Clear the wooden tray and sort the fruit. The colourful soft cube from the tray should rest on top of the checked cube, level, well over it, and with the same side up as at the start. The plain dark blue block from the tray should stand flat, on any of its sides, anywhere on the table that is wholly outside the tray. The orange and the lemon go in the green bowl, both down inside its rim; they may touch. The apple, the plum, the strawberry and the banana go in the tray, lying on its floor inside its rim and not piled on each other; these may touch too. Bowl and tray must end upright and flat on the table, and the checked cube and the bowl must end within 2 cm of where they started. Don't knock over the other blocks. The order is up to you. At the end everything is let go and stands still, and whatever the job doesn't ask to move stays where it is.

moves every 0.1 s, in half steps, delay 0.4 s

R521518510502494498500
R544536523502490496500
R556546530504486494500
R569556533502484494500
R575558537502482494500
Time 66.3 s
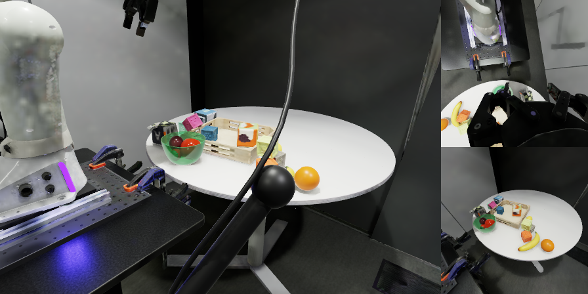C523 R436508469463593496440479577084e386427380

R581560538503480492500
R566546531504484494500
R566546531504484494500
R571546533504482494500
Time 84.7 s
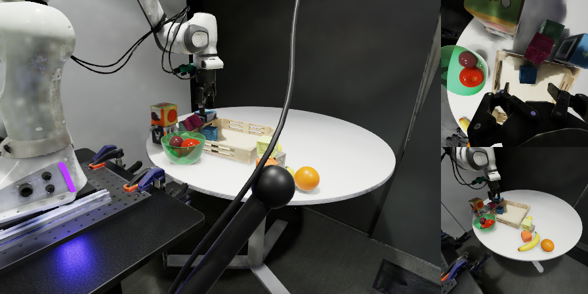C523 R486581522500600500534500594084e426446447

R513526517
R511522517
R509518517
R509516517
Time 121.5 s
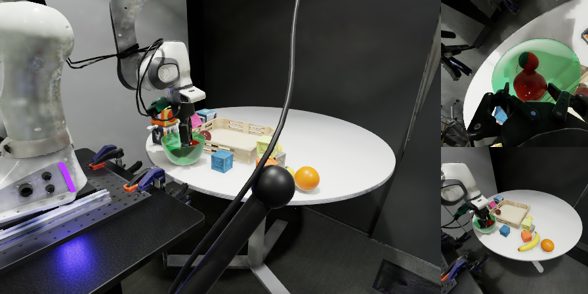C523 R472600477511599501498500600085e425440439

R504512506
R502508502
hold
hold
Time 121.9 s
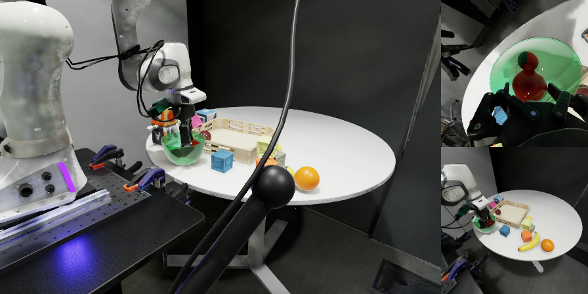C523 R473601478510599501498500600085e426441440

R500496500
R498496500
R498496500
R498496498
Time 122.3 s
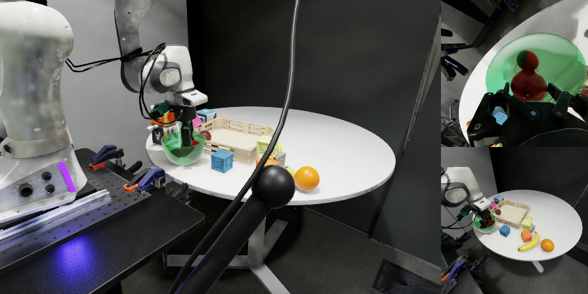C523 R473603479510599500497500600085e427442441

R498496498
R498496498
R498496498
R498496498
R498496498
R498496498
R498496498
R498496498
R498496498
R498498498
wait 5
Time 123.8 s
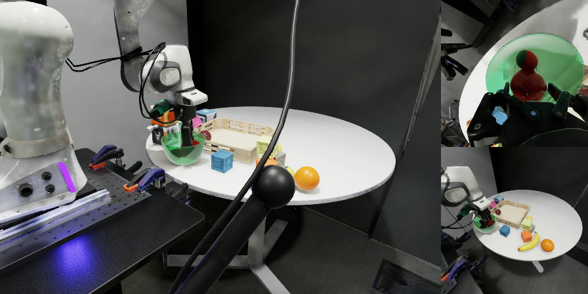C523 R473603479510599501497500600085e427442441

R500500500500500500460
R500500500500500500460
R500502500500500500460
R500502498498500500460
R500504498498500500460
R500504498498500500460
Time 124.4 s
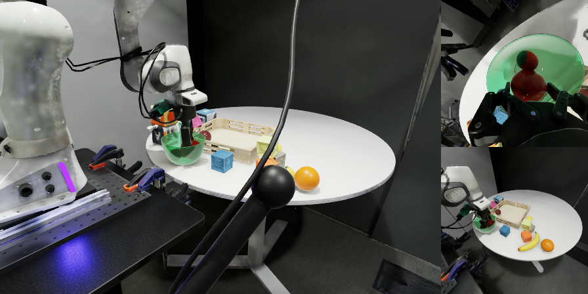C523 R473603479510599501497500600078e427442441

R498476498
R494450498
R492404501
R488366505
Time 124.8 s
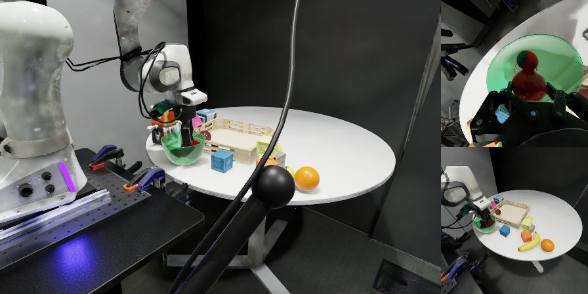C523 R473602479510599501497500600074e426441441

R513352515
R538350523
R564396527
R583440532
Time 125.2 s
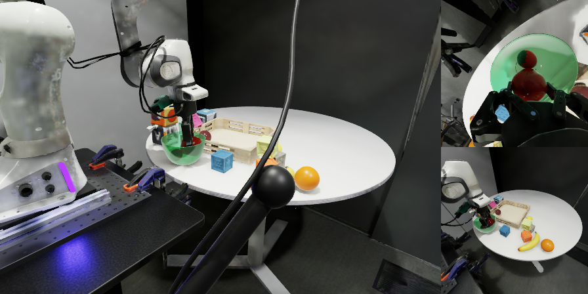C523 R474597479510599499497501600074e423438437

R595480537
R578504530
R585518534
R591528537
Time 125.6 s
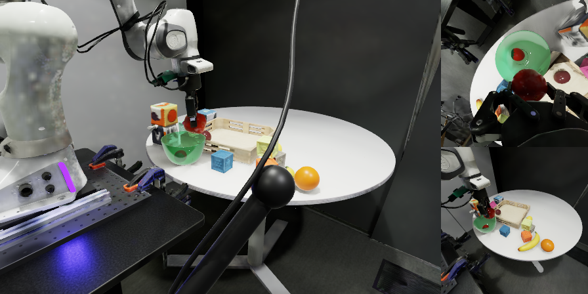C523 R479578482509600501497500600074e417430424

R599530543
R585528540
R587530542
R589532543
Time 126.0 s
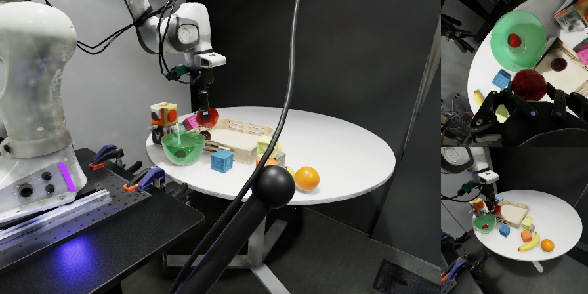C523 R489575485510600501498499600074e420432426

R598534547
R581532540
R579548540
R573564541
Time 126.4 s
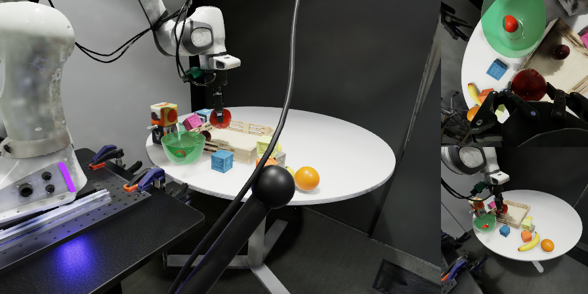C523 R500577488510599501498500600074e425436433

R575574541
R563568535
R548570529
R534568526
